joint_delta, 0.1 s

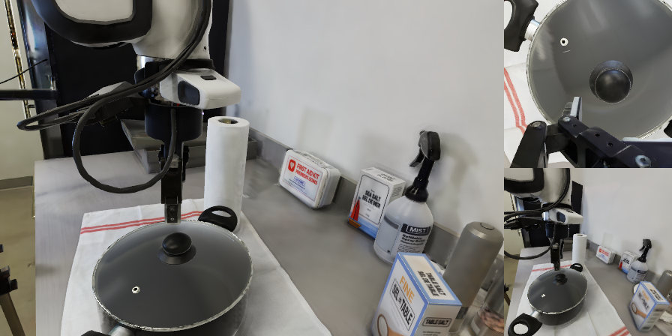R joints -15 2 -3 -137 -2 139 6, 472 -153 208, -1 -1 -100, 38 92 -1, 87. Camera 337 -531 448, 54 75 -39, 83 -55 9

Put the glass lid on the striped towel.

R498507499504509508497500
